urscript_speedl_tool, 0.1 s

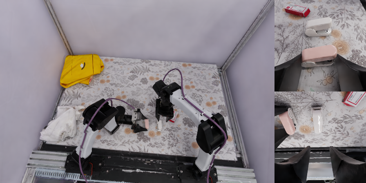R 157 871 347, 1 100 0, 100 -1 -7, 42. L 70 965 349, 99 14 -7, -7 0 -100, 64. Camera 987, 1 86 52, 100 -2 0

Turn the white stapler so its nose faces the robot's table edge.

speedl(in_tool([0.000, 0.000, 0.000, 0.00, 0.00, 0.00]), a=5) # right
rq_move(137) # right
speedl(in_tool([0.002, -0.004, 0.009, 0.03, -0.02, 0.02]), a=5) # left
rq_move(84) # left
